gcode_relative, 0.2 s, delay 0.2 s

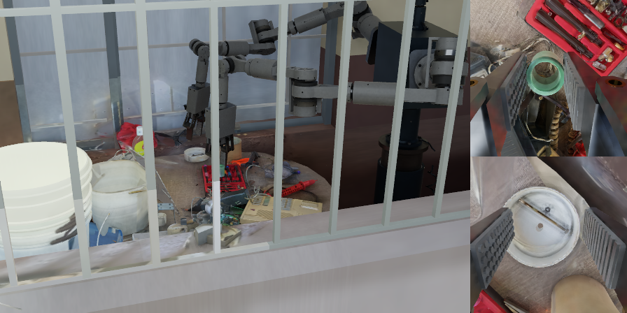R 649 -304 92, 14 -10 -99, -58 -81 0, 51. L 574 53 120, 3 -5 -100, -78 -63 1, 26. Camera 666 1770 871, -8 -92 -39, -100 8 0

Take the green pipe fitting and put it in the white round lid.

T1 G91 G1 X0.0 Y0.0 Z0.0 A0.0 B0.0 C0.0 S51.5
T2 G91 G1 X-1.8 Y-1.3 Z-1.4 A-0.5 B0.4 C0.3 S0.0
